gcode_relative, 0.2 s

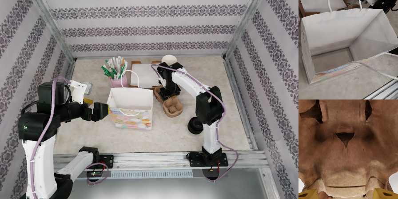R 334 -112 97, -2 -1 -100, 41 -91 0, 45. L 149 203 372, 54 -54 -64, -43 -84 34, 93. Camera -161 0 948, 50 1 -87, -1 -100 -1

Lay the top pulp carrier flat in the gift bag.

T1 G91 G1 X0.7 Y0.0 Z1.0 A0.0 B0.0 C0.0 S44.3
